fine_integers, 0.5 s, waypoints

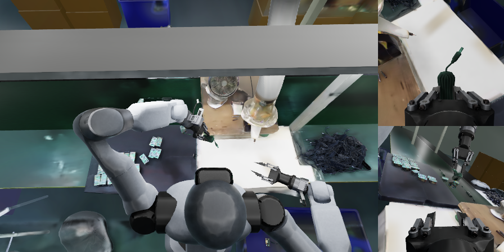R 215 -275 956, 50 81 -30, 84 -36 41, 44. L 372 -50 970, -11 -53 -84, -88 45 -17, 24. Camera -37 57 1927, 45 0 -89, -2 -100 -1
21495,-27480,95584,-17094,-15327,-16120,4383,37238,-4969,97002,13560,-23377,5950,2386

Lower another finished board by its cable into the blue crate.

27194,-21875,104745,-12522,-18554,-16568,4412,32559,-9446,100457,16280,-19130,4186,0
